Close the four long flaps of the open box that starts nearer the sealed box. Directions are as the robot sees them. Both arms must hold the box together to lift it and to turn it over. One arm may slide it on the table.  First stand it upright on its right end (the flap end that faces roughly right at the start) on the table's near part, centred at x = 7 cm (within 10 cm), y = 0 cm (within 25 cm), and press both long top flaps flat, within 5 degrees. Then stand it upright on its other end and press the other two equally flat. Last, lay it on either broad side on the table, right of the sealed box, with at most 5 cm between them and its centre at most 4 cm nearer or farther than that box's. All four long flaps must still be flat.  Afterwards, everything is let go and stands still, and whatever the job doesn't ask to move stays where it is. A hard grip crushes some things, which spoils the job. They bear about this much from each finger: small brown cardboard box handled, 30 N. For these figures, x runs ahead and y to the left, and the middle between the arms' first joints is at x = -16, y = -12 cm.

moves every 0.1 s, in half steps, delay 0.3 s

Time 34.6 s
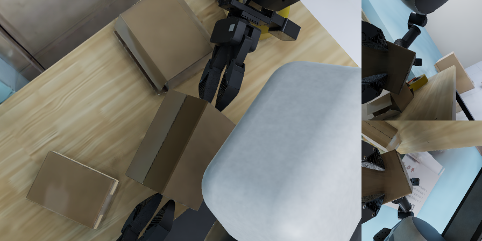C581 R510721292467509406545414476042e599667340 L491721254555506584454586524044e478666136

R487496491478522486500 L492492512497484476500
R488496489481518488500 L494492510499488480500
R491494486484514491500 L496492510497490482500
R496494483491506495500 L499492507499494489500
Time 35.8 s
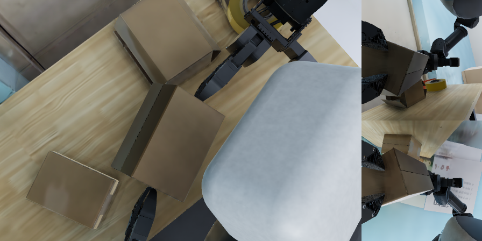C581 R504720296433495426518402490042e609668335 L484720258532498595481598509044e487668135

R500494479 L509492502
R500494479 L509492502
R500494479 L509492502
R500494479 L507492504
R493494481493504496500 L503492505499496492500
R488494484487512491500 L498494509498490485500
R486502482484520485500 L494500510494486479500
R485506481483524483500 L491506513494482476500
R487514478485524481500 L491514513493482475500
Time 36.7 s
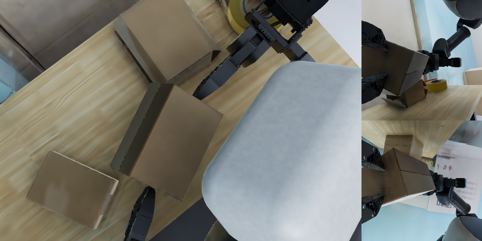C581 R502720297430496429515401491042e610668334 L483720258529498596484598507044e487668135

R487518478485522481500 L492520512493482475500
R487524475484522478500 L494526513491482476500
R487528475484524478500 L494530513490482475500
R488532471486524480500 L495534514489482477500
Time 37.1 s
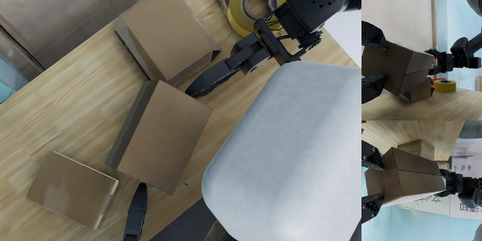C581 R498723299416500446501400498042e615668332 L480723260516500599498600500044e492669136

R488534468487522478500 L497538513490482478500
R489536467490522478500 L499540513489482477500
R491534465490522478500 L502540513489484477500
R493534462490522478500 L505538512489484479500
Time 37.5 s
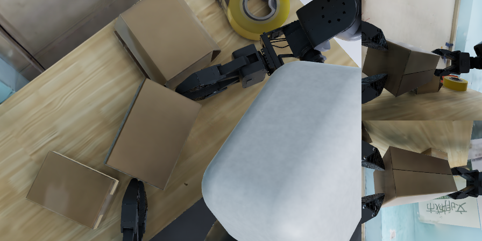C581 R494731302407512465485401506042e620668328 L476731262502507600514599492044e498672137

R492530461490522478500 L505536512487484478500
R492536466492512488500 L503542508492490485500
R493540472494502498500 L502546504497496495500
R494538476 L506542505
